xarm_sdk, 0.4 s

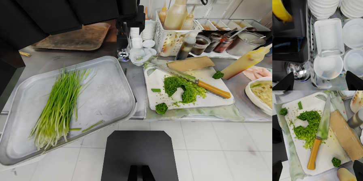R 419 -308 257, 17 55 -82, 96 -29 0, 99. L 662 51 128, 40 -2 -92, -4 -100 0, 71. Base. Camera 218 27 340, 50 0 -86, 0 -100 0
right.set_servo_cartesian([419.3, -307.7, 257.1, 179.9, -35.1, 73.2])
right.set_gripper_position(844)
left.set_servo_cartesian([661.8, 50.5, 128.2, -180.0, -23.7, -2.4])
left.set_gripper_position(600)
base.move(0.0, 0.0, 0.0)

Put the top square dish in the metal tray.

right.set_servo_cartesian([419.3, -307.5, 257.1, 179.9, -35.1, 73.3])
left.set_servo_cartesian([680.7, 26.2, 113.9, -180.1, -24.6, 2.5])
left.set_gripper_position(614)
